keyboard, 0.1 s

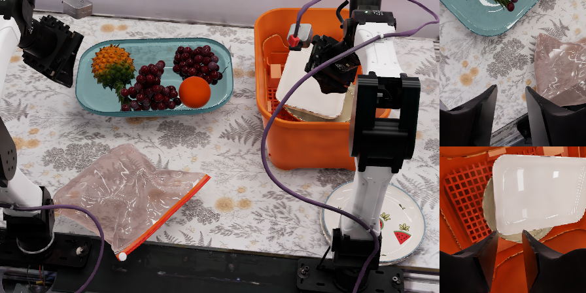R 218 962 1044, -47 78 41, 30 -30 91, 33. L -304 891 987, 38 81 44, 76 -1 -64, 35. Camera 1145, 0 74 67, 100 0 0

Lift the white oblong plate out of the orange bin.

R> f1 L> x1
